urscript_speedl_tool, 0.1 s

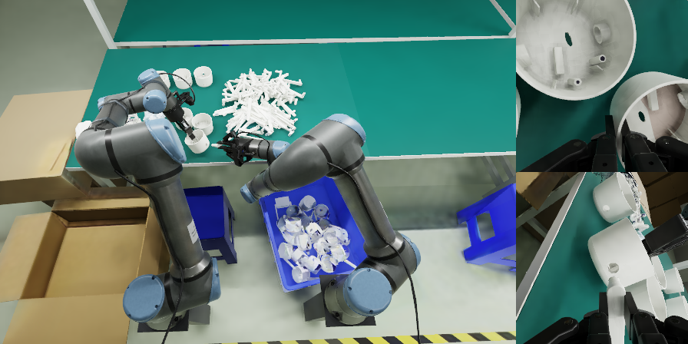R -160 971 693, -84 40 38, -15 -83 54, 16. L -295 995 757, 37 91 -19, 58 -38 -72, 5. Camera 1043, 0 87 50, 100 0 0

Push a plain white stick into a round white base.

speedl(in_tool([0.005, -0.002, 0.074, -0.04, 0.02, 0.12]), a=5) # right
rq_move(255) # right
speedl(in_tool([0.000, 0.000, 0.000, 0.00, 0.00, 0.00]), a=5) # left
rq_move(255) # left
